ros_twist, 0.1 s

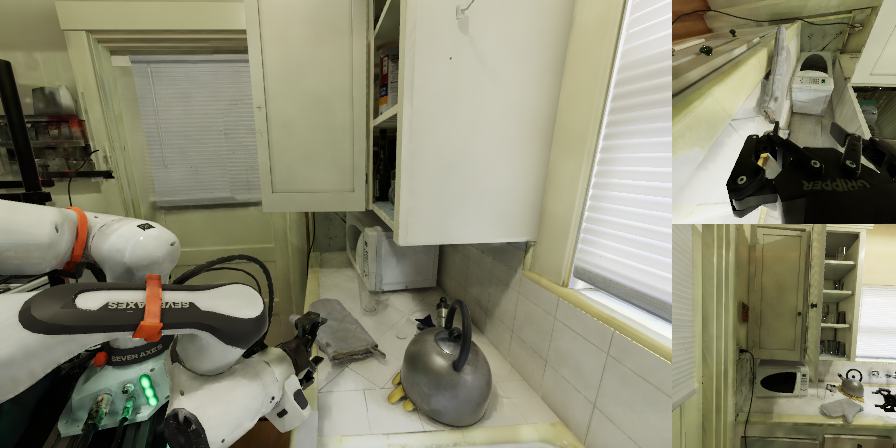R 363 -127 130, 76 60 -26, 20 17 97, 88. Camera 166 -644 546, 41 88 -24, 91 -42 -2

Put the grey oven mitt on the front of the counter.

twist: {linear: {x: 0.000, y: 0.000, z: 0.000}, angular: {x: 0.00, y: 0.00, z: 0.00}}
gripper: {position: 0.088}
